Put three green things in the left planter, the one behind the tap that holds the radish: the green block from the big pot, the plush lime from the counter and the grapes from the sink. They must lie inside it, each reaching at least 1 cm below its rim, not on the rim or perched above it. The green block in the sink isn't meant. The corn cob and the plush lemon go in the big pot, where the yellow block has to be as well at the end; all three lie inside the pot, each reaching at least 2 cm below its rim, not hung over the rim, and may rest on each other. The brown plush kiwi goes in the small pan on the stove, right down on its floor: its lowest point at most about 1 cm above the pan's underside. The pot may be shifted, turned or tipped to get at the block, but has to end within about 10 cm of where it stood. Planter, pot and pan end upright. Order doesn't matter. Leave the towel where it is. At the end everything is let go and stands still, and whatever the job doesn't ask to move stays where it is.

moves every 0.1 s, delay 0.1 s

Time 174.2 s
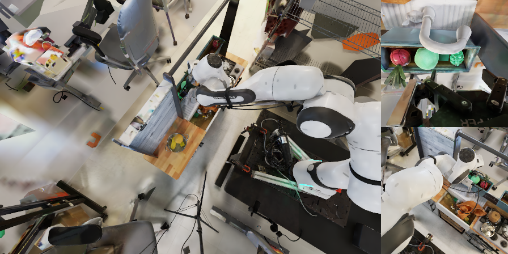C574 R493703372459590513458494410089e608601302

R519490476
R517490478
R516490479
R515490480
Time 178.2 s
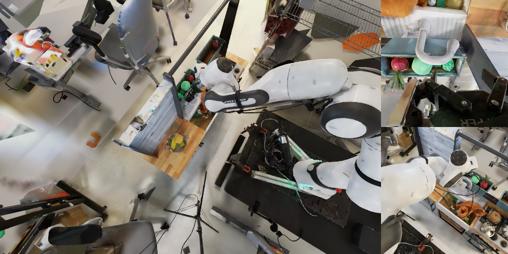C574 R499699364458590513459494409089e613589300

hold
hold
hold
hold
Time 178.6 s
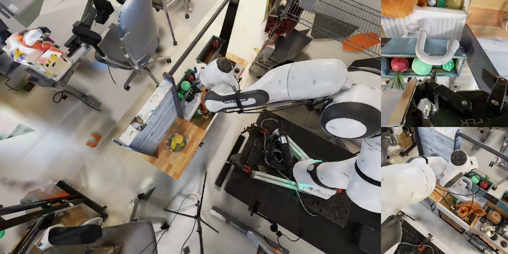C574 R499699364458590513459494409089e613589300

hold
hold
hold
hold
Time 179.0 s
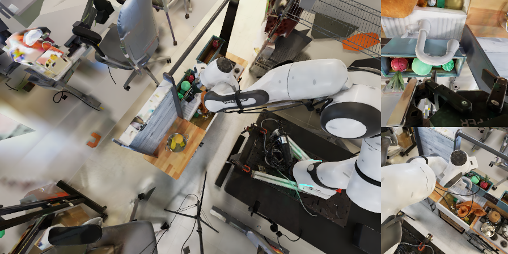C574 R500699364458590513459494409089e613589300

done
